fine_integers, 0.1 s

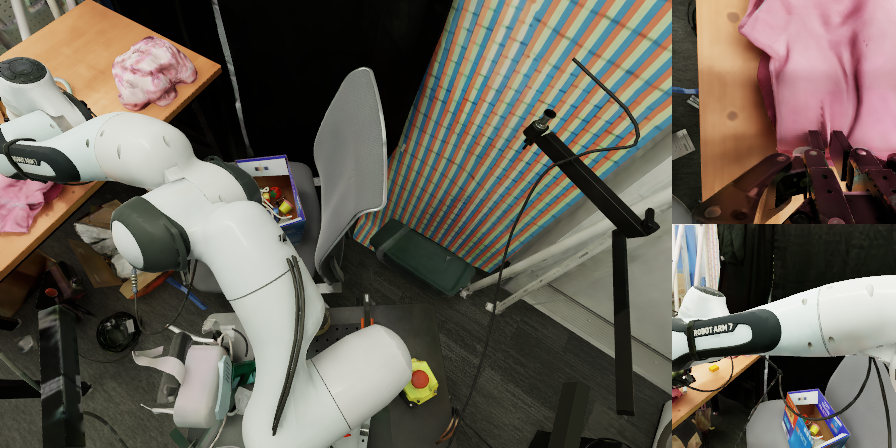R 520 703 58, 2 47 -88, 50 76 41, 13. Camera -6 -4 832, 43 -1 -90, 0 -100 1
52013,70302,5842,-7627,-28467,-7166,1301

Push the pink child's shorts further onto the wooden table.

52318,70263,5857,-7630,-28499,-7202,0
